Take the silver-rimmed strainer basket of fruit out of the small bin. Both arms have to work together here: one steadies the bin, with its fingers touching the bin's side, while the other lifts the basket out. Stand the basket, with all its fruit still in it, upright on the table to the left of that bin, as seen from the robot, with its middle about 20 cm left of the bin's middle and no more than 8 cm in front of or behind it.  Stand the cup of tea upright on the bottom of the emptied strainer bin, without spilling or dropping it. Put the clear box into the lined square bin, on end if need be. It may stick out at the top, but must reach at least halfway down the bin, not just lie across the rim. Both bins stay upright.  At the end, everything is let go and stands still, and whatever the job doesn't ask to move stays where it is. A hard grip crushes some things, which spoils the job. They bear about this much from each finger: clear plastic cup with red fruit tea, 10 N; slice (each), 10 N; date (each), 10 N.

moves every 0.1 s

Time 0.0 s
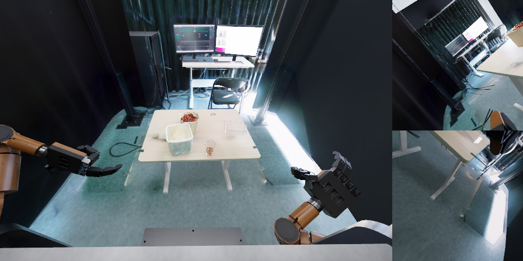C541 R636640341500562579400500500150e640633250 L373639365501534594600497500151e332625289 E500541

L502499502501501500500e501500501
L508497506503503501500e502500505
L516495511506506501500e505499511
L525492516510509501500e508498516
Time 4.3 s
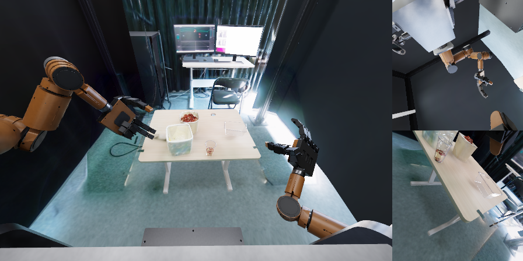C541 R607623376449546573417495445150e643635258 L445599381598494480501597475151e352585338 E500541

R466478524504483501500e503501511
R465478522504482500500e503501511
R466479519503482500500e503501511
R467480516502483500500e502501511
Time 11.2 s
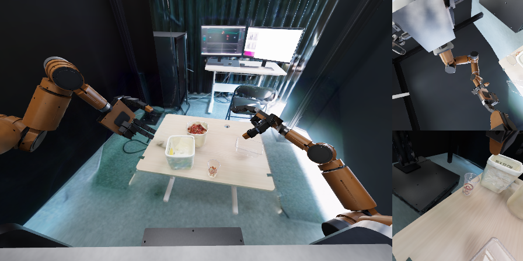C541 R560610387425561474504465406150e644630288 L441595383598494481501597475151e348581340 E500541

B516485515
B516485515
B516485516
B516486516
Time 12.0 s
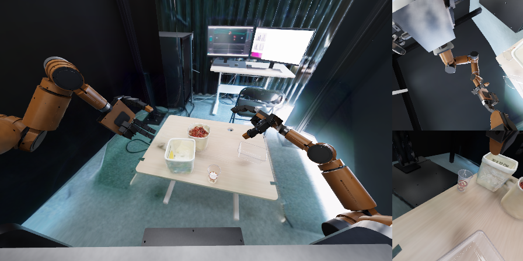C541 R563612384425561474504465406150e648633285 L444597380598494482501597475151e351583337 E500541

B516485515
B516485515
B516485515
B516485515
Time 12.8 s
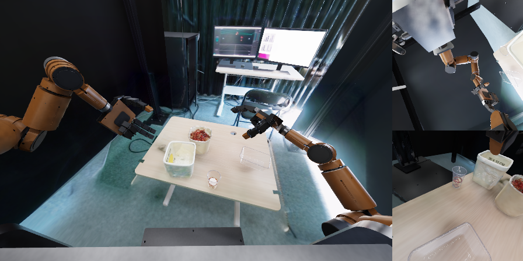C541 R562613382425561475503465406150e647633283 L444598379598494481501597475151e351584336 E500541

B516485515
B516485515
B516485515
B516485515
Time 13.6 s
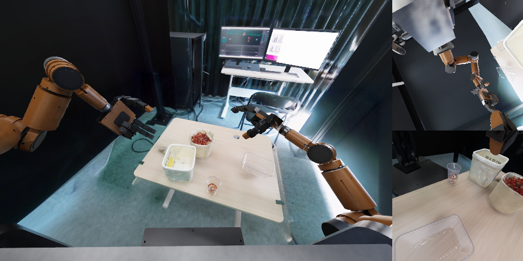C541 R564614382425561474504465406150e649635283 L445599378598494481501597475151e352585335 E500541

B516485515
B516485516
B516485516
B516485515
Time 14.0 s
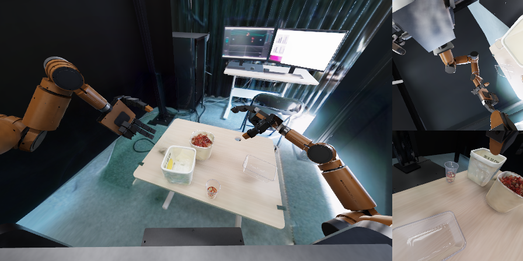C541 R564612381425561474504465406150e649633281 L445597377598494482501597475151e353583333 E500541

B516485515
B512488512
B508491508
B505494506
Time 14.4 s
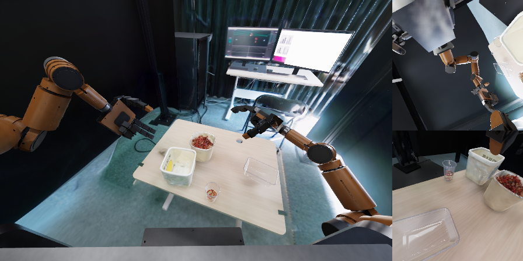C541 R561616381425561475503465406150e645636282 L443601378598494481501597475151e350587335 E500541

hold
hold
hold
hold
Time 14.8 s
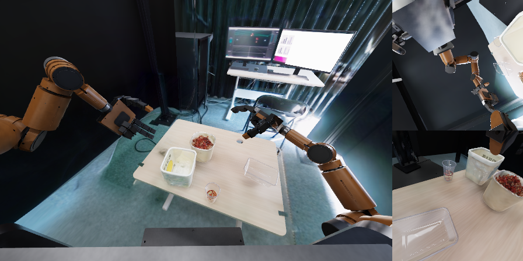C541 R561616381425561475503465406150e646636281 L443601378598494481501597475151e350587335 E500541

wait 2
R498504498500499498500e503499500
R494515493502497493500e506498500
R491529486503494487500e509497498
R489541479504491482500e512495498
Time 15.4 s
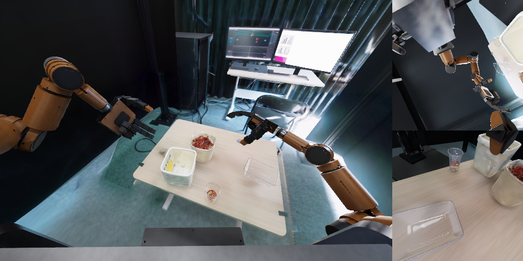C541 R558625377438574473505469405150e649635281 L443601378598494481501597475151e350587335 E500541

R490549475505489478500e514494498
R493554471505488477500e514494498
R496554469506487477500e515493497
R500553468506486478500e514493498
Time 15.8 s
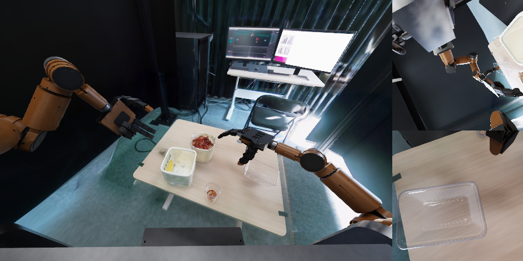C541 R556649364474593473513476404150e655632281 L443601378598494481501597475151e350587335 E500541

R503549470506487480500e512493498
R504541474504489483500e510494499
R505530480503491487500e507496499
R504517488502495493500e505497499
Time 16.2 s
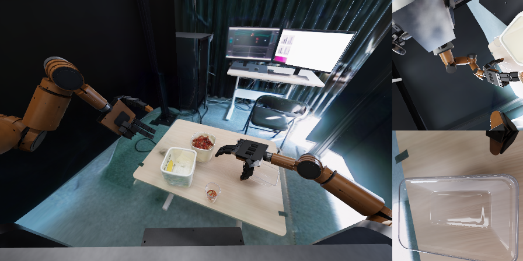C541 R558665354500597478523478405150e658630280 L443601378598494481501597475151e350587335 E500541

R501506495e503499499
hold
hold
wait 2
L502501501501500500500e501501500
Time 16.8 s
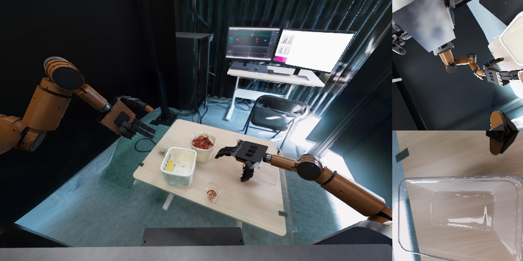C541 R558665353501598478523478405150e659630280 L443601379598494481501597475151e350587335 E500541

L508505503503502501500e506503500
L517511506506506502500e513507501
L525515509509508503500e519510501
L530520509512510504500e523511500
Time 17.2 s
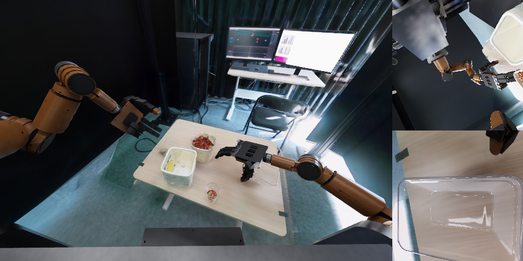C541 R558665353501598478523478405150e659630280 L451606382596501471495599488151e357590336 E500541

L535525508514513506500e527513499
L539529507516515509500e533513498
L542531505519517511500e536513497
L542531502521519513500e537512495
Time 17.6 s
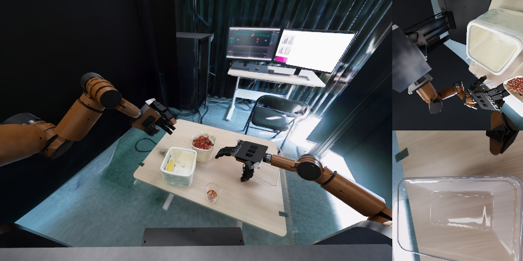C541 R558665353501598478523478405150e659630280 L468620386583528451479596519151e371596334 E500541

L542530499522521515500e538510493
L541527497524521517500e539509491
L540523496525521518500e538507489
L538517495525521518500e536505489
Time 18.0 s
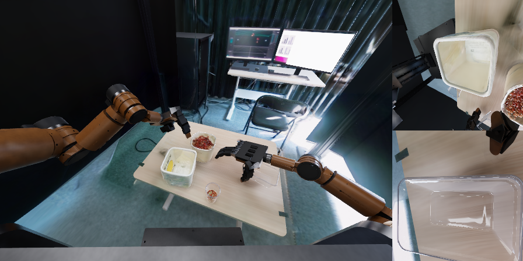C541 R558665353501598478523478405150e659630280 L485631386551568447468572562151e387599331 E500541

L536510495525520517500e532504488
L533504494523519516500e529503488
L529500494521516514500e525501489
L524497494518512511500e519501491
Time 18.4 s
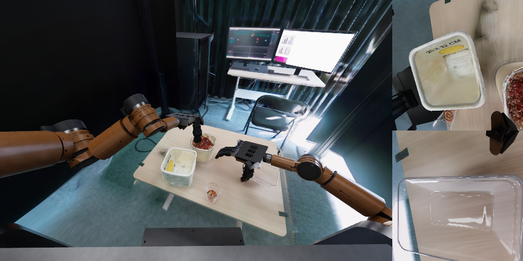C541 R558665353501598478523478405150e659630280 L498633384519592467475537589151e399600326 E500541

L518496495513509508500e514500493
L511497497507505504500e508500496
L504499499502502501500e503500498
hold
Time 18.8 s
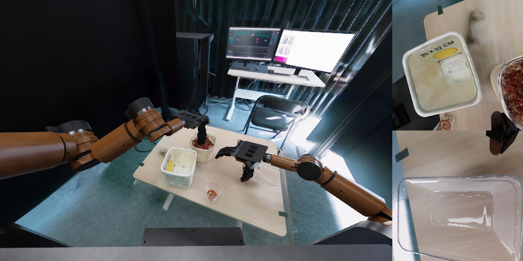C541 R558665353501598478523478405150e658630280 L502632383511596475480527594151e402600324 E500541

hold
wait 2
R492503506e494502507
R476507515e478507517
R473505516e474508517
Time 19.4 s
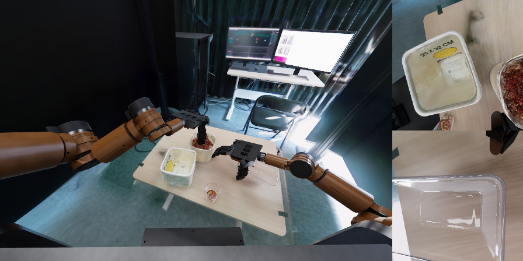C541 R552667357502598478523478405150e654631284 L502632383511596475480527594151e402600324 E500541

R486501507e487504508
R497500501
hold
hold
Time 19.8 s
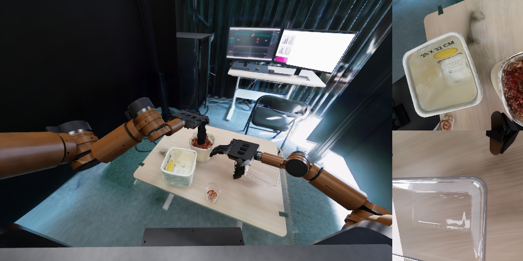C541 R550668358501598478523478405150e651632285 L502632383511596475480527594151e402601324 E500541

hold
L499506500
L499512499
L500514499
L500513500
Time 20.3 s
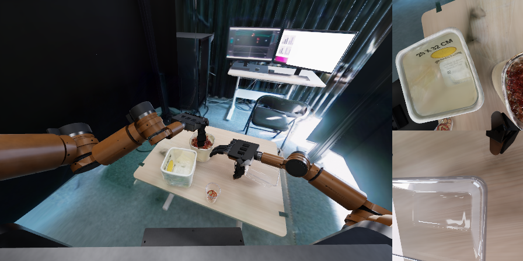C541 R550668358501598478523478405150e651632285 L502637383511596475480527594151e402602323 E500541

L500511500
L500511499
L500513499
L500514499
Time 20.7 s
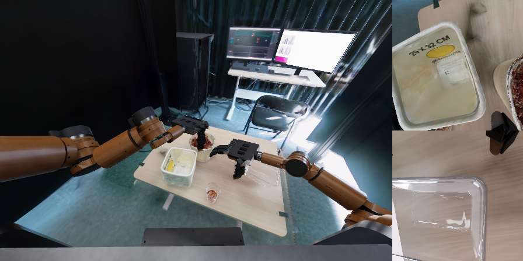C541 R550668358501598478523478405150e651632285 L502642383511596475480527594151e401605322 E500541

L499514499
L499511500
L501505502500500501485
L503501503500500501485
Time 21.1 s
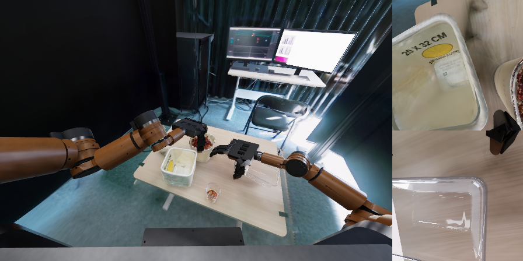C541 R550668358501598478523478405150e651632285 L502646384510596474480527594137e402606321 E500541

R500500501 L504499503500500500484
R499500501 L503499504500500500485
L502500502
R499500501
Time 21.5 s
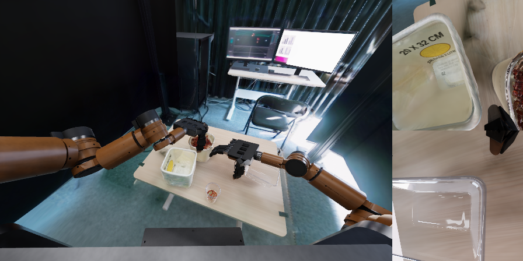C541 R550668359501598478523478405150e651632285 L503646385510596474480527594122e403605321 E500541

L500495500
L500490500
R499500500 L500487500
R499500501 L501486500
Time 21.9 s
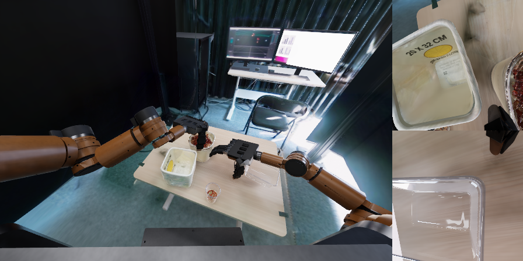C541 R550668359501598478523478405150e651632286 L503642385510596474480527594122e403603322 E500541

R499499501 L501488501
L500488500
L500486500
L501486501
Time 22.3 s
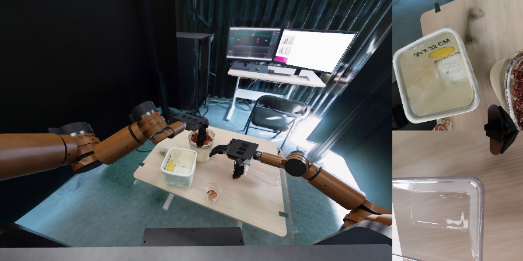C541 R549668359502598478523478405150e650632286 L503636385510596474480527594122e404601323 E500541

L500488500
L500488500
R499500500 L501486500
L500485500
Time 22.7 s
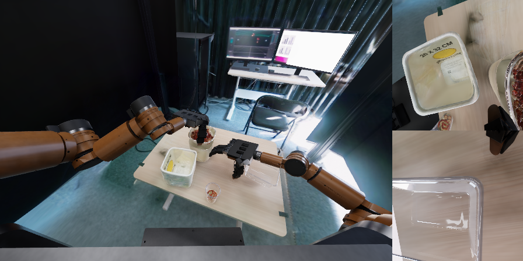C541 R549668359502598478523478405150e650632286 L503631385510596474480527594122e404599325 E500541

L500486500
L501489501
R507483496 L492483504
R514466491 L484476508
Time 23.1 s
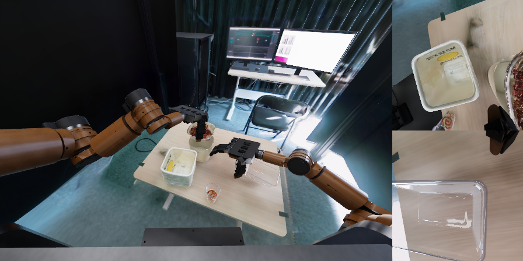C541 R551662357502597477523478405150e651632285 L501624386510596474480527594122e403596327 E500541

R516462491501500500460 L482474510
R516462491501500500460 L481474509e489495508
R516461491500500500478 L481474510e490495507
R516461492500500500479 L482474509
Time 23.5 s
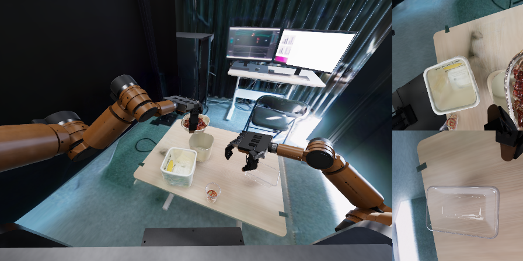C541 R558645352502597477523477406089e654631286 L492613389510596474480527594122e398593331 E500541

R509479497 L491485505
R502496501 L499496502
hold
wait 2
L494505505501499499500e492502502
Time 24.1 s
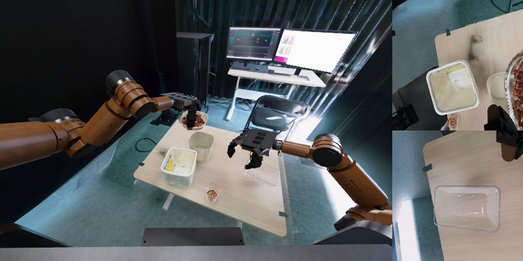C541 R560642352501597478523478405089e655630287 L490610391511596475480527594122e394591332 E500541

L478519517502499499500e470505507
L458535526502500500500e447505510
L442547527e432502508
L436550520e431498503
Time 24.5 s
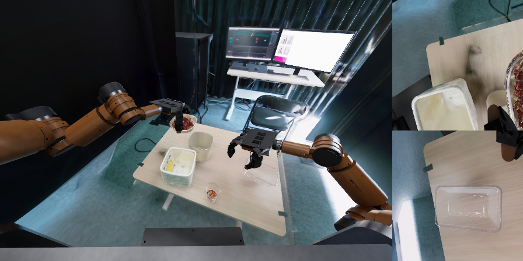C541 R560642352501597478523478405089e655630288 L472626400513596477480525595122e373593335 E500541

L441544510498500502500e441495498
L461529504498500502500e464495497
L484511502e487497499
L497502500
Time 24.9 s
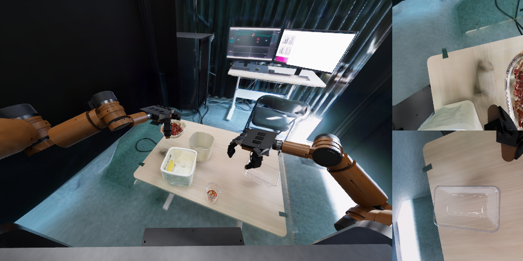C541 R560642352501597478523478405089e655630288 L458636402511596475480527594122e359592334 E500541

hold
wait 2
L500517504e502510496
L498557509e505535484
L492591503e506552472
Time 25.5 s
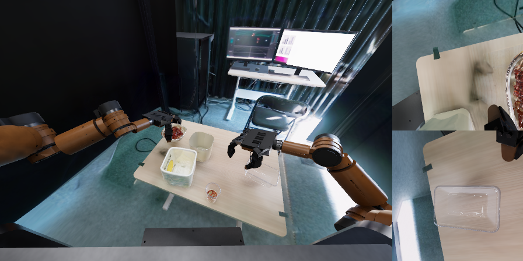C541 R560642352501597478523478405089e655630288 L458652405511596476480526595122e360599330 E500541

L489579493e503541474
L494535493e500517488
L499506498
hold
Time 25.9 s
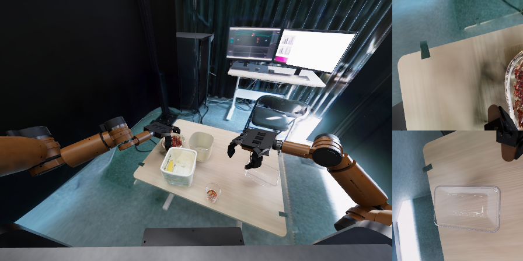C541 R560642352501597478523478405089e655630288 L456667403511596475480527594122e361609324 E500541

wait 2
L500504501
L500508501
L500505500
hold
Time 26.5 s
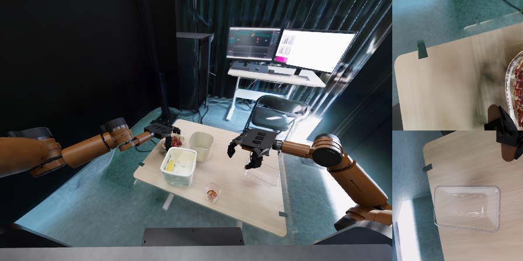C541 R560642352501597478523478405089e655630288 L456668403511596475480527594122e361609324 E500541

L499500498499500500515
L497500495499500500515
L497499495500500500519
L497500495500500501515
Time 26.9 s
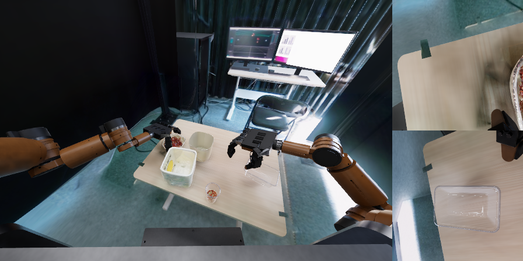C541 R560642352501597478523478405089e655630288 L455668401511596474480528594149e359608324 E500541

L498481497
L499461500
L490456509
L479458515
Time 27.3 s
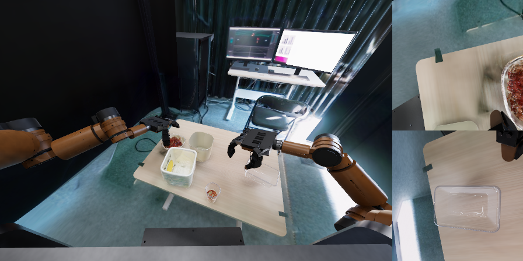C541 R560642352501597478523478405089e655630288 L452653403511596474480528594151e355600329 E500541

L475458518
L476458518
L476458518
L476458518
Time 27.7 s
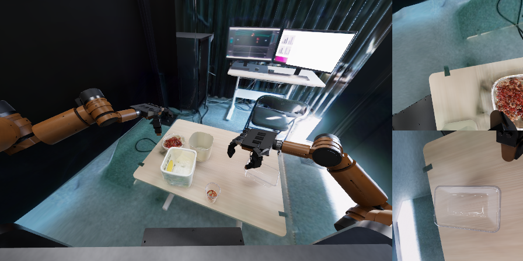C541 R560642352501597478523478405089e655630288 L441635410510596474480528594151e346587332 E500541

L486476510
L497494503
hold
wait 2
R497500497500498500500e500500499
